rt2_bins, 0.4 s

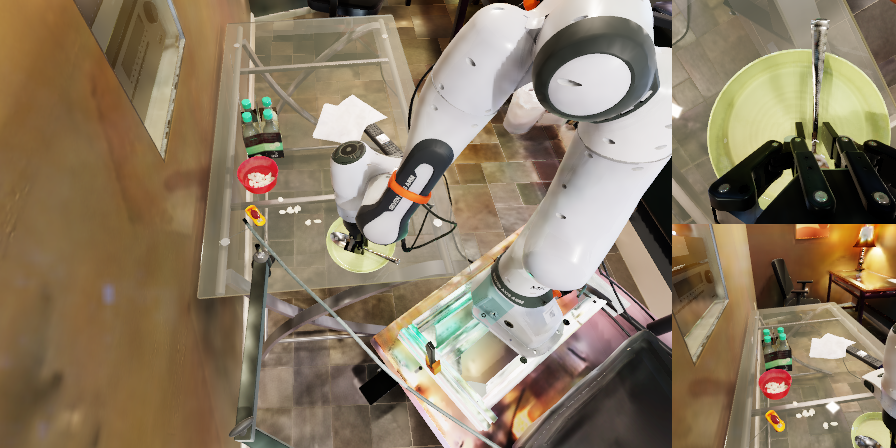R 302 206 23, -13 -7 -99, -50 86 1, 24. Camera -49 527 898, 44 -29 -85, -56 -83 0

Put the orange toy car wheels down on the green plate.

0 128 128 143 128 128 128 185
